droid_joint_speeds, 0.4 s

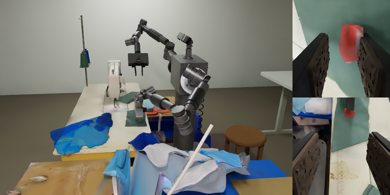R joints 5 24 20 -127 127 41 -21, 289 -75 478, 1 71 -71, 100 0 1, 38. L joints 55 43 -44 -125 -89 40 119, 320 160 266, 0 -74 -67, 0 67 -74, 22. Camera 429 1714 951, -10 -93 -34, -99 11 0

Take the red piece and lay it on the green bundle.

[0.00, 0.00, 0.00, 0.00, 0.00, 0.00, 0.00, 0.52, 0.14, -0.21, -0.25, -0.03, -0.36, 0.07, 0.27, 0.72]
